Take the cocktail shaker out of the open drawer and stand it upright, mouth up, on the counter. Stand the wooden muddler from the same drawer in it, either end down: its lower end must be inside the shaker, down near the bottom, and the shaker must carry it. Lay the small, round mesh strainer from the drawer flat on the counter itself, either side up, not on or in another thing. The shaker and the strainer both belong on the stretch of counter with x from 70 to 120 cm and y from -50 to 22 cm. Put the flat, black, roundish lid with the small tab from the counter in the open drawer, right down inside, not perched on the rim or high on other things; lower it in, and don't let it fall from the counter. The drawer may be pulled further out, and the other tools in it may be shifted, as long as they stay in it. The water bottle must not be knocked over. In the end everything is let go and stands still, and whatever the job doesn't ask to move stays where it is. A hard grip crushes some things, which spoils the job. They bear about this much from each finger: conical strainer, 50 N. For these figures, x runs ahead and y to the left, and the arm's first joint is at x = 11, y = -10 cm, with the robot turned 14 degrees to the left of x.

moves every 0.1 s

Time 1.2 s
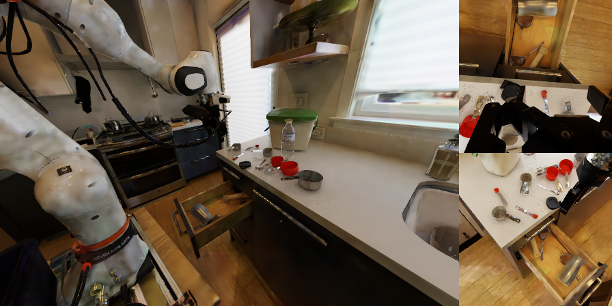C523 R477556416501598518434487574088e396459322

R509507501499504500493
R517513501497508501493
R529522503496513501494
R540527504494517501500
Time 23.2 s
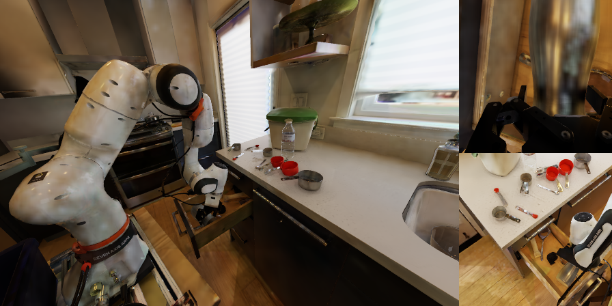C523 R453663394468594496570527567086e456494364

R502507501
R501504501
hold
hold
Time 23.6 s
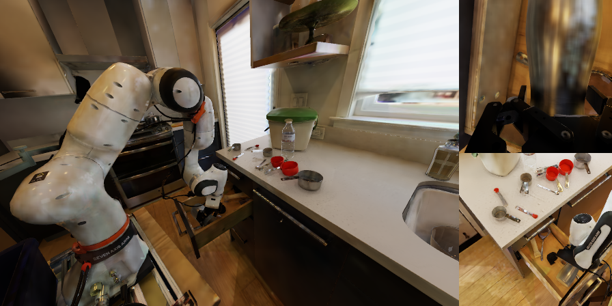C523 R453665394468595496569526568086e457496365

hold
hold
hold
hold
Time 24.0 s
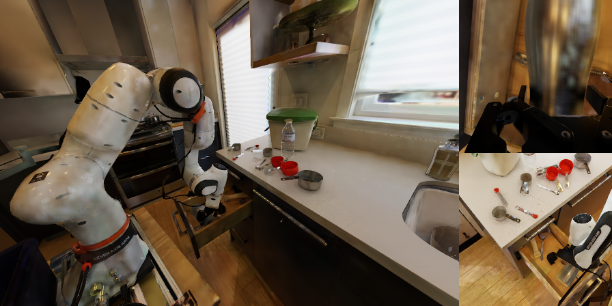C523 R453665394469595496569526567086e457496365

hold
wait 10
R499499499
R498499499
R498499499
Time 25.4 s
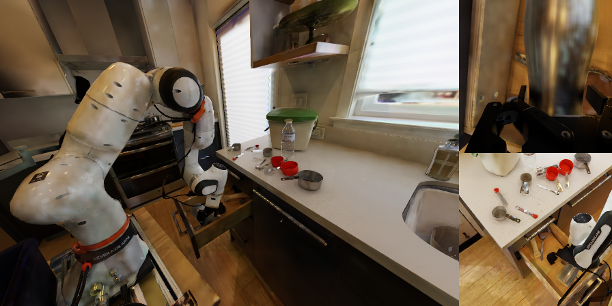C523 R453664394469595496570526567086e457496365

R499499499500499501460
R499499499500499501460
R500499500500500501460
R499499499500500501460
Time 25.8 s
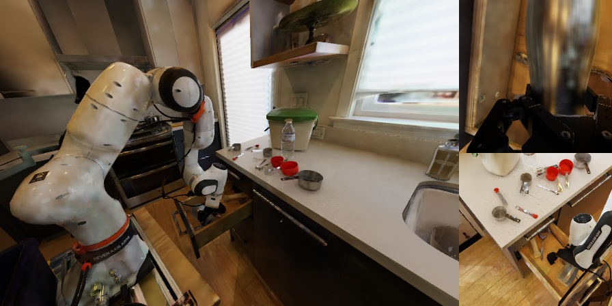C523 R453664394469595496569526567071e457495365

R499499499500500501460
R499499499500500501460
R502486501499499499460
R505472502499498497490
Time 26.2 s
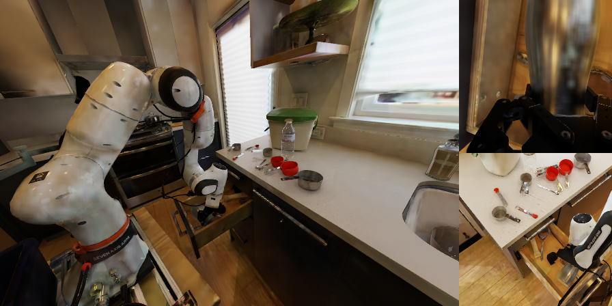C523 R453664394469595495569526567071e455494364

R509450505498497494490
R511432507497496491490
R512420508495495487490
R513415508493494484490
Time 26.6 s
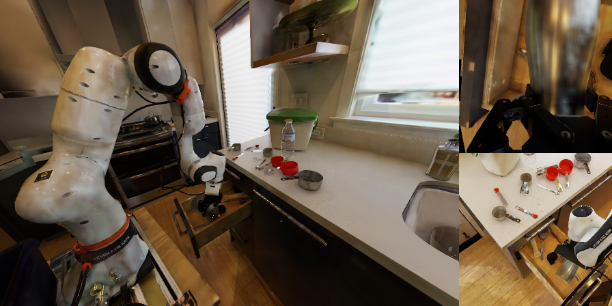C523 R457648397476597492568523570071e444482362

R514415508492493481490
R515417509491492478490
R517422510491491477490
R517427511492491476490
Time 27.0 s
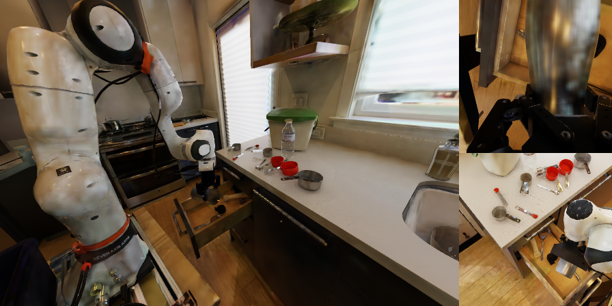C523 R462625399498598480565516574071e423467355

R518431513493491476490
R518434514493491476490
R519435516493491477490
R520435518493491477490
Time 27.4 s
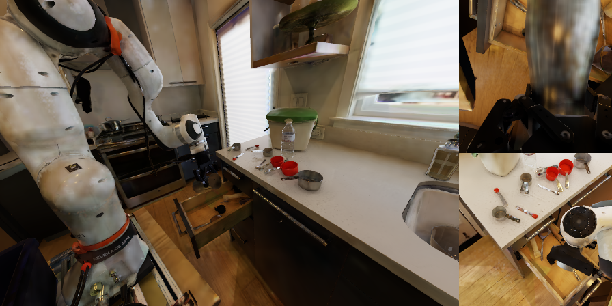C523 R467606401524593472560508579071e412461345

R520434522493490477490
R520434525492490477490
R518435527492489477490
R517436528492489478490
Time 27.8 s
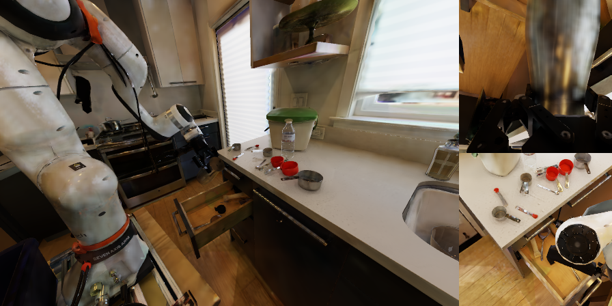C523 R473589404546583468555503584071e406459339

R518437528492489478490
R519438529492489478490
R523441531492488478490
R527443533492488479490
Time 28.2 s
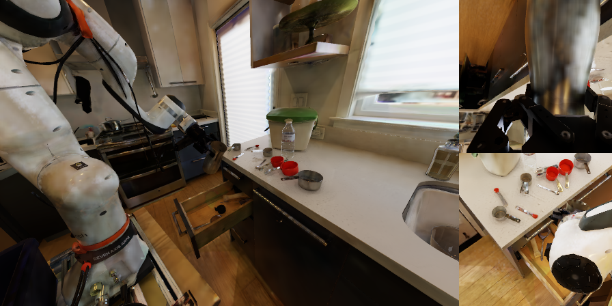C523 R481567409570563467545498589071e402459336

R536449536491488480490
R543453539491489480490
R545466539492490483490
R545480540493492487490
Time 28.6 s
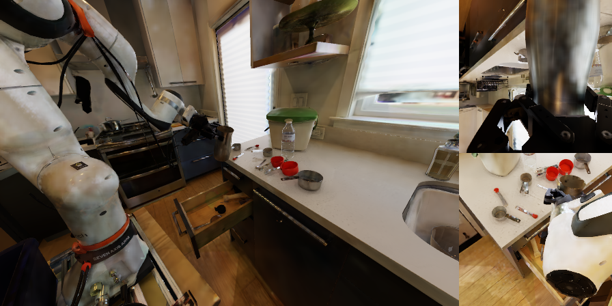C523 R491551414584545470536496593071e402459337

R545491539493493490490
R533500533495495495490
R535504533495496495490
R538504533496496495490
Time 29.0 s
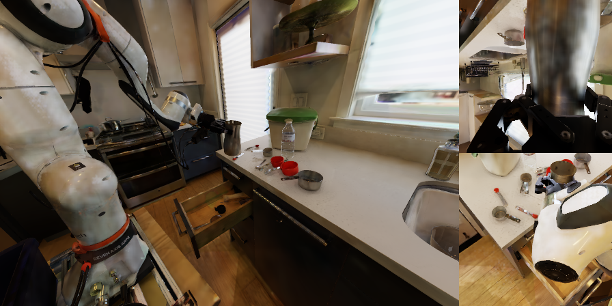C523 R503545420590533472530497595071e406460343

R544502535495495494490
R536506531496496497490
R538512532496496497490
R539518534496496496490
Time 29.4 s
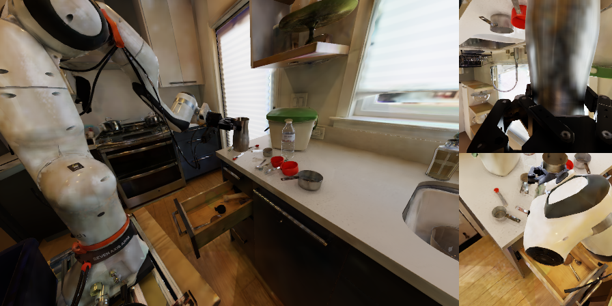C523 R514543425593525474527497596071e411462349

R541520535496495495490
R536534532496496497490
R529543528497497498490
R521547525497497500490
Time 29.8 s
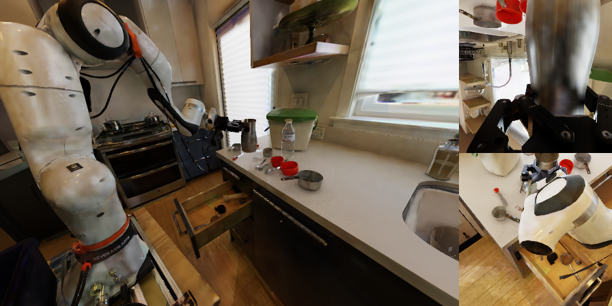C523 R523548429595519476525498597071e416466356

R514540523498498501490
R510536520498498501490
R507531518
R506530516498498502490
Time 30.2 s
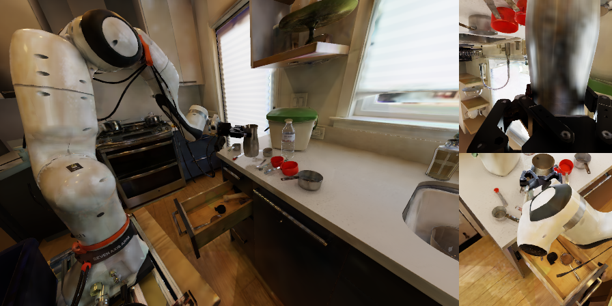C523 R525555430596518477524498597071e420469361

R505529515498498502490
R505527515498498502490
R505526515
R504526514
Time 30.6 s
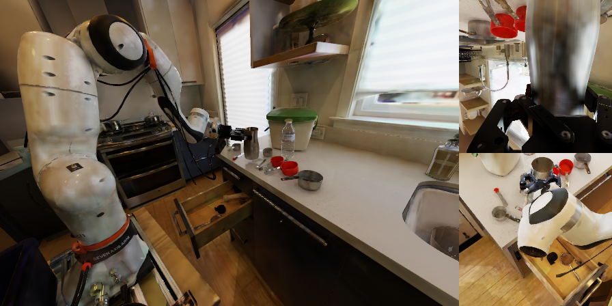C523 R525558431596518477524499597071e421470363

R504526514
R504525514
R504521514
R503519514
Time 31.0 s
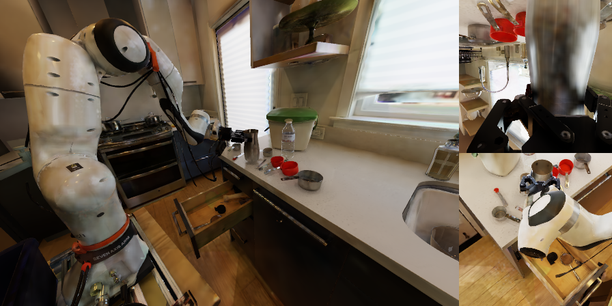C523 R525561431596518477524499597071e422471364

R503516513
R503516513
R503516513
R503516513
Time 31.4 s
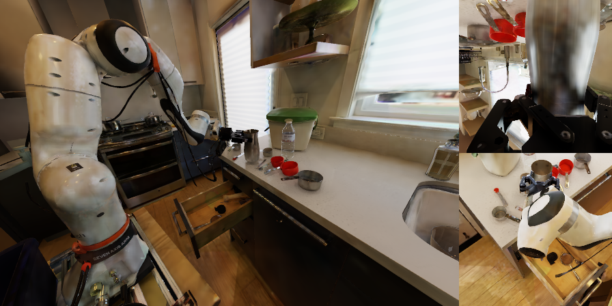C523 R526562432596518477524499597071e423472365

R502515512
R501511510
R500506507
R500502504
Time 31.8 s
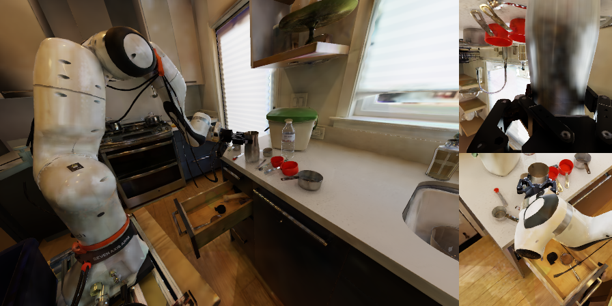C523 R526564434596518477523500597071e424474368

R499502501
R499502499
R499502499
R499502499
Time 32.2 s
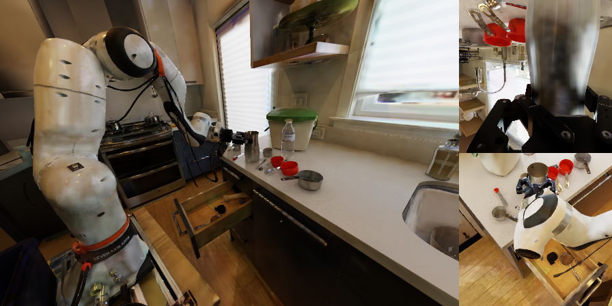C523 R526564435596518478523500597071e424474368

R499502498
R498502498
R498502498
R498502498
R498502498
R498502498
R498502498
R497502498
R497502497
R497502497
R498502497
